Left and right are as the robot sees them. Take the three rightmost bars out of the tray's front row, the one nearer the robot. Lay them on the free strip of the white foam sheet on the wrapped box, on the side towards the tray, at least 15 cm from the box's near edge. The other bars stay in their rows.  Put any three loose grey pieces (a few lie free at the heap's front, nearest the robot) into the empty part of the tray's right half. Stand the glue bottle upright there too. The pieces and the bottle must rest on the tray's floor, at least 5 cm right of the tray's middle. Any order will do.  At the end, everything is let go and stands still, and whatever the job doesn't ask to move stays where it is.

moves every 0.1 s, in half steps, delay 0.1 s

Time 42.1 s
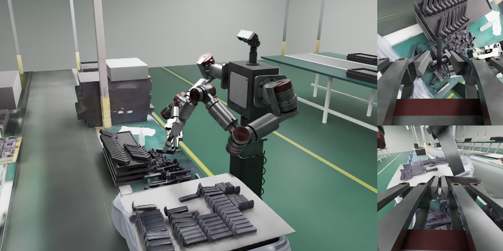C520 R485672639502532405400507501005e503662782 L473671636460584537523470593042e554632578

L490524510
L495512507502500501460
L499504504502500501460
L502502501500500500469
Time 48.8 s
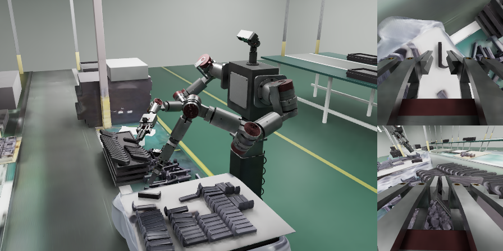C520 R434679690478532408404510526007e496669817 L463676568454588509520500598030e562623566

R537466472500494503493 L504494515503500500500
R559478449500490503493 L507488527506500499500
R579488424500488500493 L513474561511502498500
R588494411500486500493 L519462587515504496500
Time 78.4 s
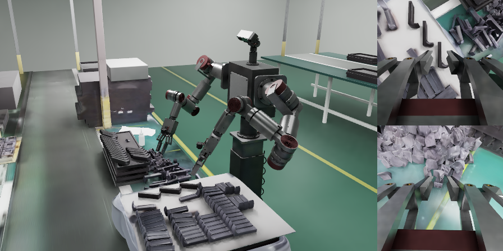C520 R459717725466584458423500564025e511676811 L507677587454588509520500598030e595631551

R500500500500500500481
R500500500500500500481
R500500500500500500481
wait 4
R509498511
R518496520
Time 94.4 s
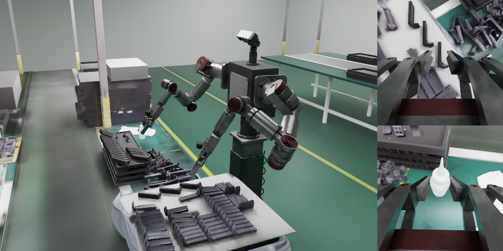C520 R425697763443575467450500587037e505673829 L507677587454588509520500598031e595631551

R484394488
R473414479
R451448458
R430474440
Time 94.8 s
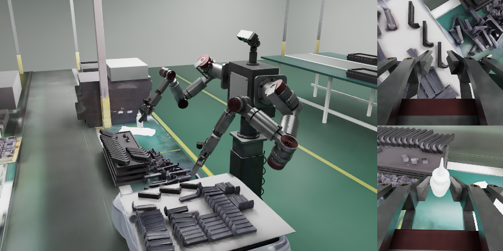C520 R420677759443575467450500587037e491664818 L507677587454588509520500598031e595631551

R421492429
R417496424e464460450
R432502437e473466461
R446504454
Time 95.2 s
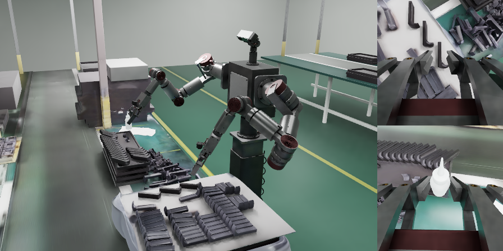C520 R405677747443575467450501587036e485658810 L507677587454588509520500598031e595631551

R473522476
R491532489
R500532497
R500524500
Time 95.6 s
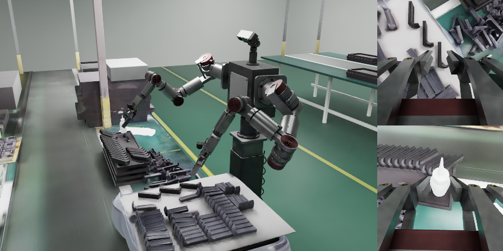C520 R400682742442574466450501587036e485657807 L507677587454588509520500598031e595631551

R500514500
R500504500
hold
hold
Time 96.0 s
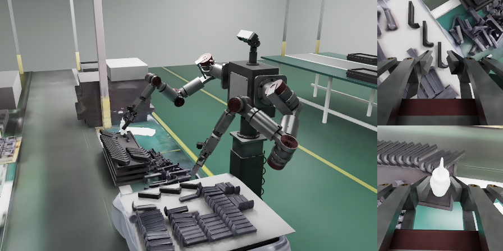C520 R400684742442574466450501587036e485658808 L507677587454588509520500598031e595631551

hold
R500500500500500500524
R502500501500500500524
R502500501500500500522
R500498500500500500506
hold
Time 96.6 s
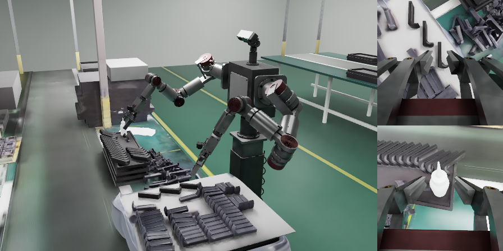C520 R400684742442574466450501587059e486659808 L507677587454588509520500598031e595631551

R502498501
R508490506
R516480509
R528464515
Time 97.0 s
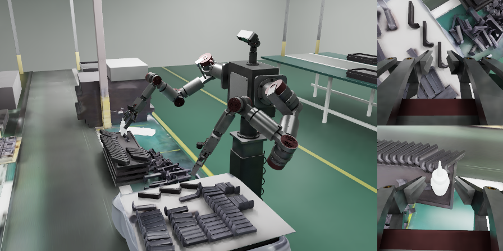C520 R401683743442574466450500587059e485658808 L507677587454588509520500598031e595631551

R538452522
R541446525
R540444523
R527458517
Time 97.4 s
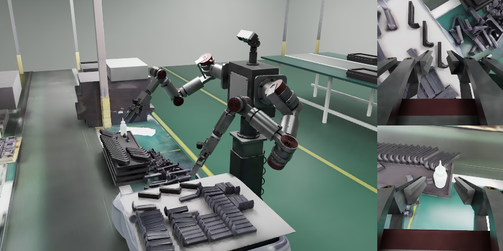C520 R409674747442575467450500587059e484657809 L507677587454588509520500598031e595631551

R516472512
R508488506
R502494501
hold
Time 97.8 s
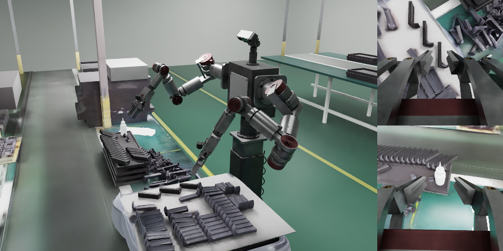C520 R412669749442574467450500587059e483656809 L507677587454588509520500598031e595631551

hold
hold
hold
hold
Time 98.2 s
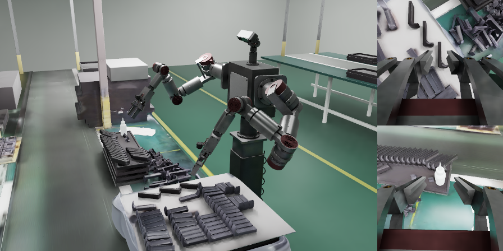C520 R412669749442574467450500587059e482655809 L507677587454588509520500598031e595631551

hold
hold
hold
hold
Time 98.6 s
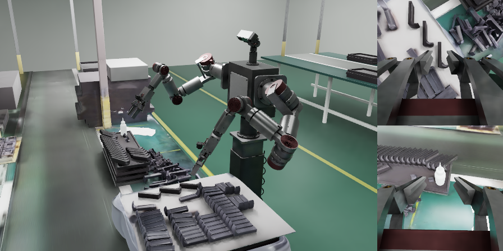C520 R412669749442574467450500587059e482655809 L507677587454588509520500598031e595631551

hold
hold
hold
hold
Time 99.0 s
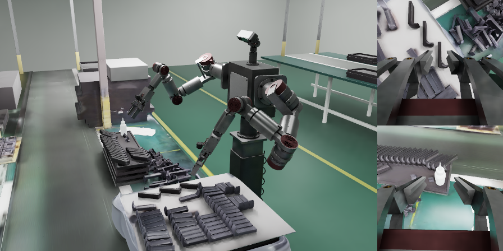C520 R412669749442574467450500587059e482655809 L507677587454588509520500598031e595631551

done
